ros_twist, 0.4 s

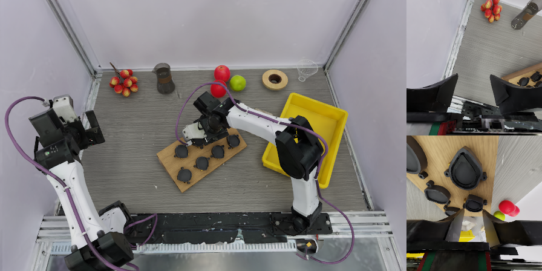R 350 -20 95, 28 20 -94, 84 42 34, 50. L 235 406 253, 75 19 -63, 29 -96 5, 84. Camera -173 15 951, 50 1 -87, -1 -100 -2

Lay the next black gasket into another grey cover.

right_twist: {linear: {x: -0.038, y: -0.191, z: 0.034}, angular: {x: 0.16, y: 0.28, z: -1.01}}
right_gripper: {position: 0.050}
left_twist: {linear: {x: 0.000, y: 0.000, z: 0.000}, angular: {x: 0.00, y: 0.00, z: 0.00}}
left_gripper: {position: 0.084}
